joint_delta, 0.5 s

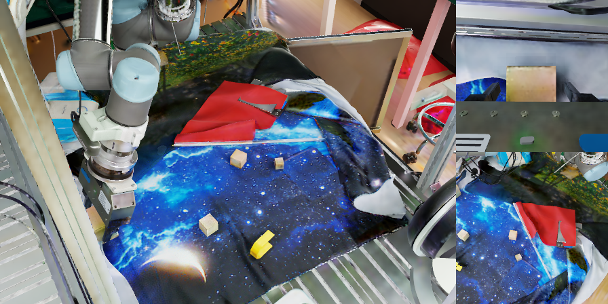R joints -31 -71 102 -135 -110 55, 549 -324 44, 2 -41 -91, -100 -5 0, 88. Camera 1196 -382 930, -57 34 -75, 51 86 0

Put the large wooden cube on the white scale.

R500500500500500500430
